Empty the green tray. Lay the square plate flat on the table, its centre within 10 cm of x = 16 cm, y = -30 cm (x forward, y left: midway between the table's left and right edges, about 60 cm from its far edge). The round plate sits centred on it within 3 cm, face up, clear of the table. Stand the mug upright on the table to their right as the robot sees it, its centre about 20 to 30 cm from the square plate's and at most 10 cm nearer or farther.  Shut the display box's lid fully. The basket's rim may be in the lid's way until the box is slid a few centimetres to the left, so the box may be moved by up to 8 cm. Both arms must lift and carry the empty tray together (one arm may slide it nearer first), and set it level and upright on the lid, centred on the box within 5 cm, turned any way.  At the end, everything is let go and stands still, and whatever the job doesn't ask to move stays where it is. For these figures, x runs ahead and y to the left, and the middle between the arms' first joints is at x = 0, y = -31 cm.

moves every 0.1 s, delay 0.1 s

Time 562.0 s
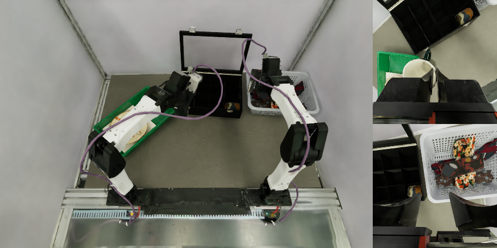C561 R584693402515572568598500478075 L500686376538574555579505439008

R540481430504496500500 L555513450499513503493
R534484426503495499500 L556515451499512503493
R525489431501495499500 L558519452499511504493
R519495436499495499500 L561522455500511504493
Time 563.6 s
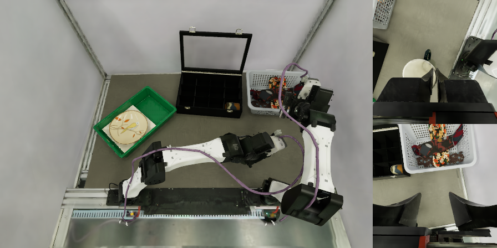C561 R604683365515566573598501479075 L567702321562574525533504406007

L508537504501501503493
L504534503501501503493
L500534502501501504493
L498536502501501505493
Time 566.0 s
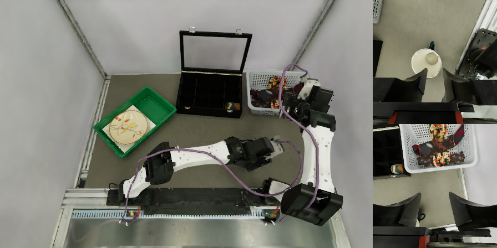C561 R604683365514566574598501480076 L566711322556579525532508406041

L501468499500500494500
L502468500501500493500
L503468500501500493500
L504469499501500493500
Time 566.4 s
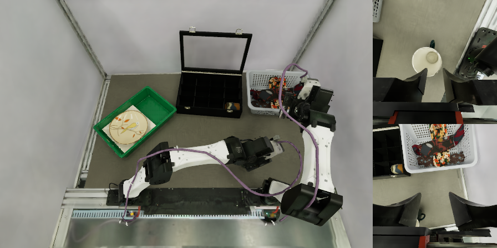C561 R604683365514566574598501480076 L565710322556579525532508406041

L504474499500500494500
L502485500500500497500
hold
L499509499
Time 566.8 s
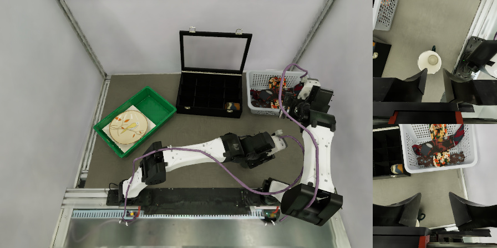C561 R604683365514566574598501480076 L567700322562574527533507406041

L499511499
L500510499
L501510499
L501509499
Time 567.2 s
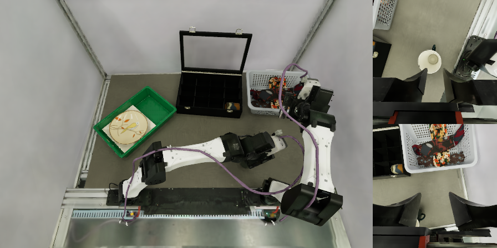C561 R604683365514566574598501480076 L566700322561575526532507406041

L501509499
L501509500
L501508500
L501507500
L501504500
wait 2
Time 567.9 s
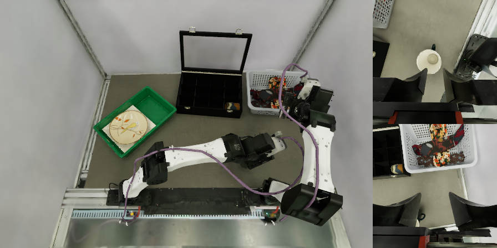C561 R604683365514566574598501480076 L566703322559576526532507406041

hold
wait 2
R498499515502498500500 L492496510499496500460
R497498529504495501500 L483493521499493500460
R494497554509490503500 L468490537498487501472
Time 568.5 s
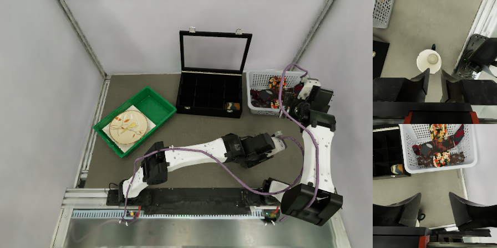C561 R604683365514566574598501480076 L566703322559576526533507406014

R491495574512485505500 L454486552497482502500
R486488590517481506500 L441478562497477502500
R482478599521479505500 L437470564498475501500
R477474602523478504500 L433469561498474502500
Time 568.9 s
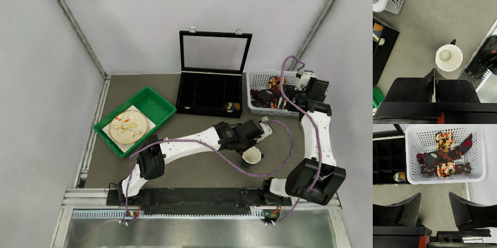C561 R604687383505563577599507488076 L555703337552579533547505412000

R475473602523477504500 L431474558497473504500
R471474601523476504500 L427480555496473505500
R469475598523475505500 L425482554496473505500
R463476595523473504500 L424478552497475504500
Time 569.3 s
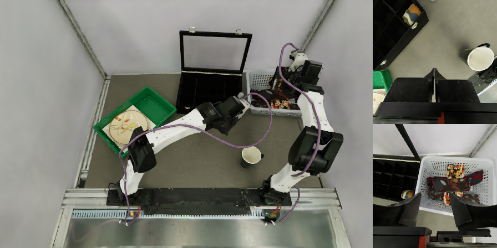C561 R601685412488549586599512507076 L537698357539582542568504427000

R458476592523472504500 L423473549499477502500
R452477585523471503500 L421472544499478501500
R448478579523470503500 L418473539499477501500
R449481565521470502500 L415479531498476502500
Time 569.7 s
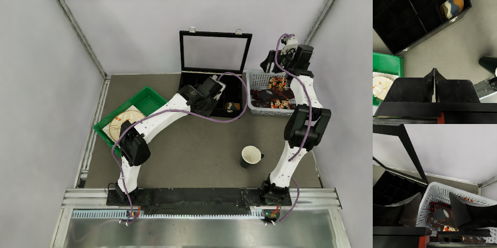C561 R593682440467531589594512531076 L515695374526585546584504446000

R452484554519471502500 L413486524497475503500
R459488536515476501500 L411493517496474504500
R465491523511481500500 L408498511495474504500
R473495509506486500500 L407502505495473504500
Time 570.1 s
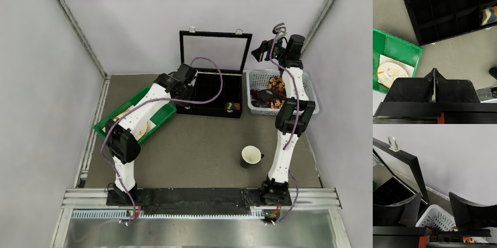C561 R584678457448515584585506552076 L490692385513586549595504468000

R478496503504490500500 L407504500495472504500
R482501499501493500500 L408506494495472503500
R485504499499494500500 L410508489495472503500
R486504500499495500500 L412512481495473503500
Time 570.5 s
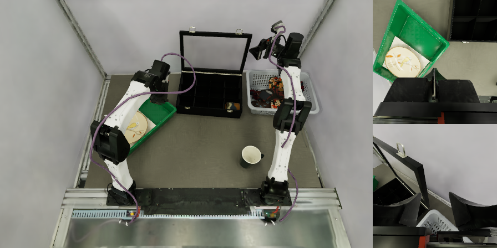C561 R581676459443511581582503557076 L459695387496590544600505499000

R486504500499495500500 L414515476496474503500
R487506499499496500500 L418518470496474503500
R490508499498497500500 L422518470498474502500
R495507499 L425520468498471502500
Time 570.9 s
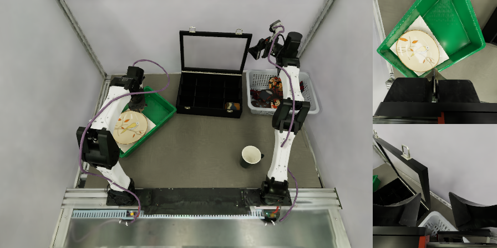C561 R578675459440510579580503560076 L436701381485592535597507522000

R500506500 L427522465498469502500
R503505501 L430524462497468502500
R503503501 L432525460497468503500
R502499500 L441522463497472503500
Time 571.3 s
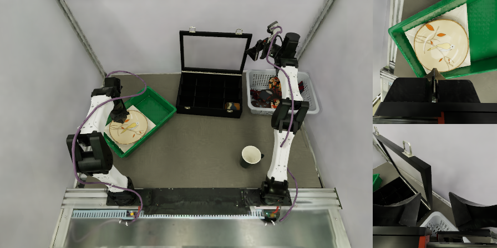C561 R577678459439512578579504561076 L414709370476594524586509550000

R502496500 L450519467498477503500
R501496500 L466512476499484503500
R501496500 L477507482500489503500
R500496500 L487501489501494503500
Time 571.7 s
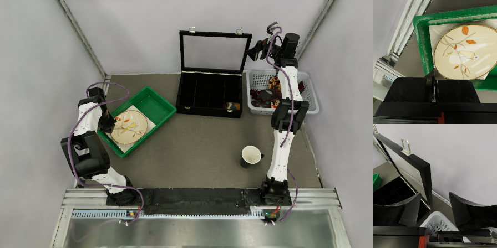C561 R577678459439512578579504561076 L399716362471595515572511568000

R500496500 L492499492501496503500
R500496500 L495498492500497503500
R501496500 L496498492500497503500
R501496500 L496498491499498503500
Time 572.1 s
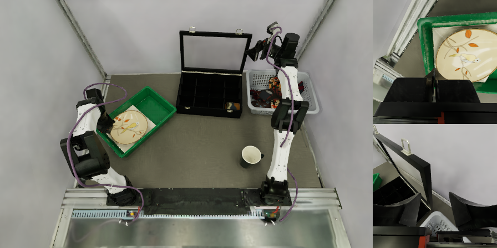C561 R577678459439512578579504561076 L398716361470594515571511570000

R501496500 L496499491499498502500
R500496500 L497498492
R500496500 L498499494
R500496500 L499500496
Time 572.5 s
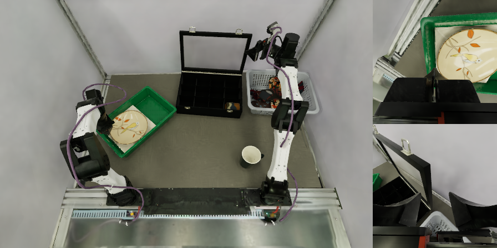C561 R577678459439512578579504561076 L397716360469594515569512571000

R501496500 L500501496
R501496500 L500501497
R500496500 L501501498
R500496500 L501501498
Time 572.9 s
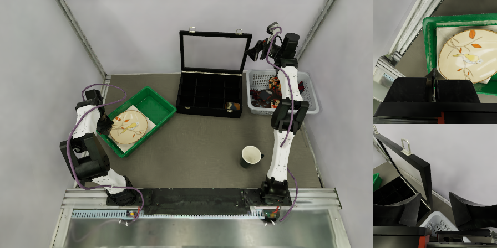C561 R577678459439512578579504561076 L397716360468594515569512571000

R500496500
R501497500
R500497500
R500497500
R500497500
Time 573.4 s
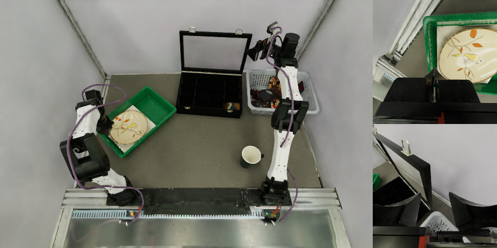C561 R577678459439512578579504561076 L397716359468594514569513571000

R500497500
R500498499
R500498500
R500498499
R500498499
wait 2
R486498500 L498510505502500501500
R473497501 L495520509504501501500
R460495499500501500500 L494528508504501501500
R449493496500501500500 L493530509504501501500
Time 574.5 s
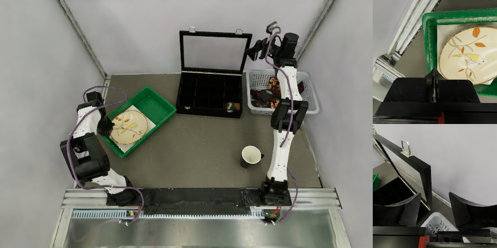C561 R573678460440512579580503560076 L397720358468594514569513572000

R456489488505497495500 L492527508503501501500
R471483483512493490500 L492526506502502500500
R489479474517489484486 L492524505
R490476465521483479486 L493523504503501500500
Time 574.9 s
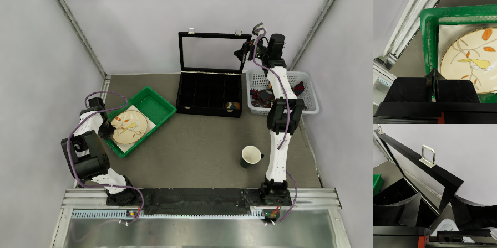C561 R562677456439513578578498562075 L395727357468594514568513572000

R492475456522480475489 L496522507503501499500
R490474449522477472500 L500522509504501498500
R491484447518479469489 L502522510503501497500
R492502447512482467489 L504522510503500497500
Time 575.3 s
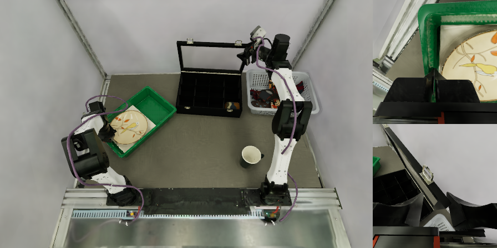C561 R561669445431514571565469569061 L395732357468594515568511573000

R493522453505486469492 L505518508501501497514
R495534459501489471500 L507514505500501497506
R495536469498492477500 L510511508501501496509
R497533477496494482500 L512511509501501496500
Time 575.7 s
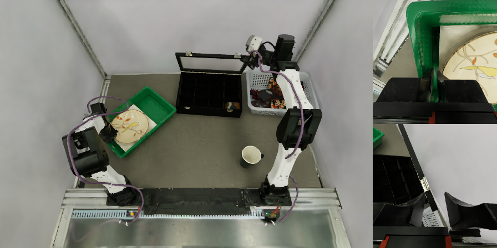C561 R560666432429526565544444570053 L396735358470594517568509573006

R500528486495497489500 L514507515502501496518
R501524492495498493500 L515506517502501496515
R502521495495500496500 L518505520502501496528
R502518496495500498500 L517504521503500496519
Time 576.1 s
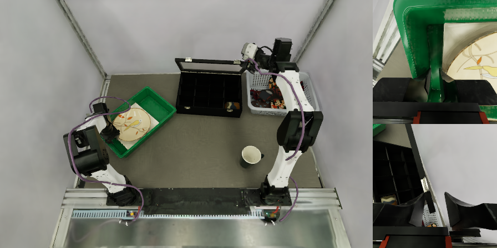C561 R559670428429533563535439571053 L398737360471594517568508573023

R502517497495500499500 L517500524504500496532
R501515497496500499500 L517500523503500496520
R500513497496500499500 L517499526504500496531
R500510498497500499500 L517499524504500496519
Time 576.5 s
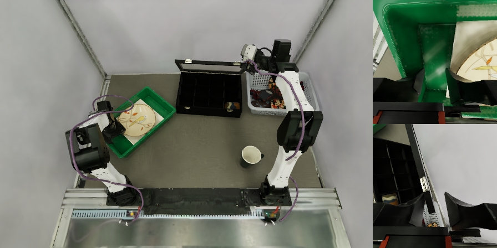C561 R559672427430535562534440573053 L401737362472594517568507573059

R500505500 L513494521508499493528
R500502501 L509488516511500490517
L508481516517500485506
L508476515522500483500
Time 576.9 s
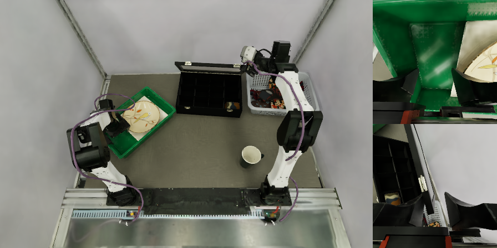C561 R559674427430537561534442574053 L404736365477595520568502573088

L509477516528499483486
L511482518531499483490
L514486521533499484485
L513487525535498484492
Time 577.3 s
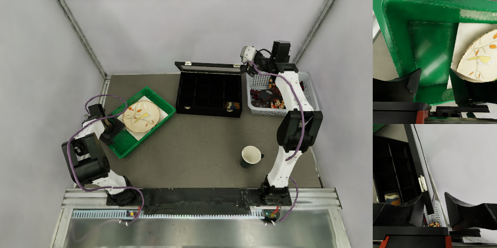C561 R559674427430537561534442574053 L405732364489592539563477574074

L512485528536497485479
L511482531536497486484
L512484529532498487484
L510482529529499489495
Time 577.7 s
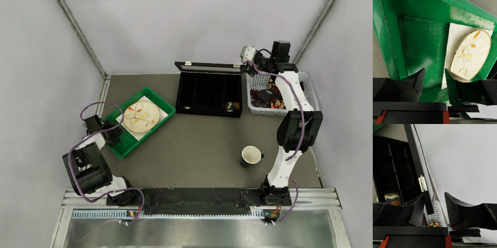C561 R559674427430537561534442574053 L408733366497580560554450568051

L505477528526500493495
L502477525522501496500
L501479521516502498500
L501482517512502499500
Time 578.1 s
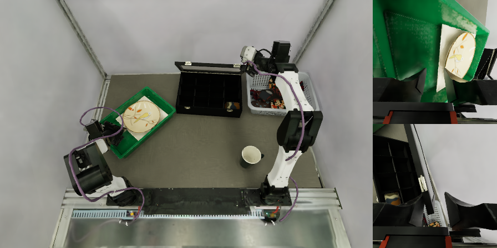C561 R559674427430537561534442574053 L410732370501569572547436561046

L501485513509502499500
L501488511508503500500
L501489510507503500500
L501491508506502500500
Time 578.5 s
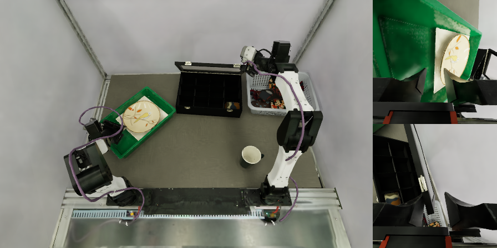C561 R559674427430537561534442574053 L410729372501565576547433557046

L501494505504501500500
L500497503
hold
hold
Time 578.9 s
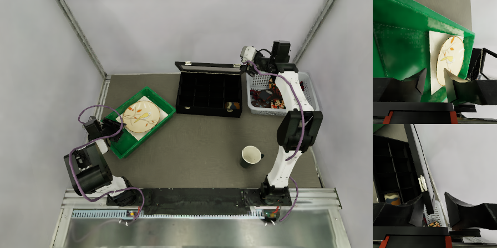C561 R559674427430537561534442574053 L410727374502561579548430553046

L500502499
L500502499
L500502499
L500502499
L500502499
L500502499
L500502499
L500502499
L500502499
L500502499
L500502499
L500502499
L500502499
L500502499
L500502499
R499508492500500495495 L505506503
R499515484501501489495 L510511507
